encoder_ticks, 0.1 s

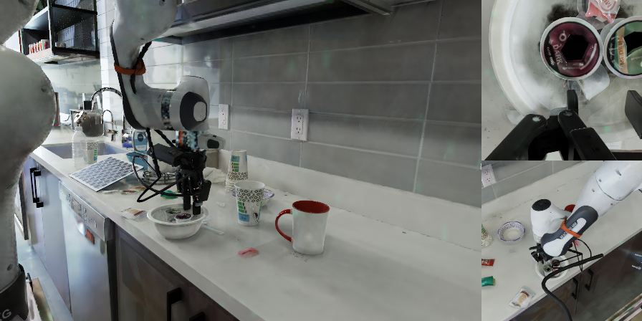R joints 29 23 4 -126 -3 149 32, 467 304 57, 0 0 -100, -4 100 0, 45. Camera 29 -424 366, 63 75 -20, 77 -63 3
2378,2306,2089,615,2010,3742,2413,45

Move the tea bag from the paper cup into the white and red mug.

2378,2298,2088,606,2009,3737,2414,45
